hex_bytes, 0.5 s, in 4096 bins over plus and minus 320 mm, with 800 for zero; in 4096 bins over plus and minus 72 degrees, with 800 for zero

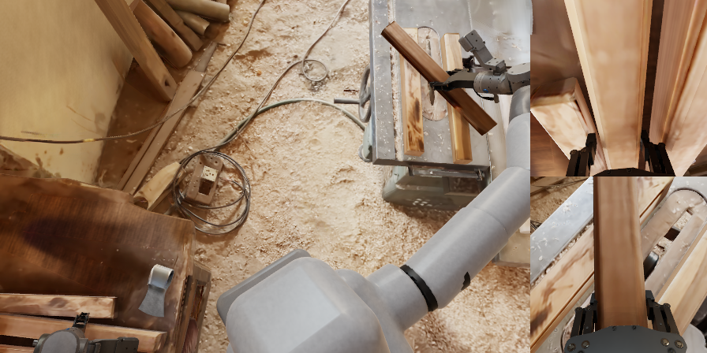R 539 939 629, -35 76 55, 81 -5 58, 53. L -445 935 -86, -32 95 4, -13 0 -99, 52. Camera 1003, 0 95 32, 100 0 0

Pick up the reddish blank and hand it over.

7FC8067FD80080080000F8048018088027FC7FFFFF
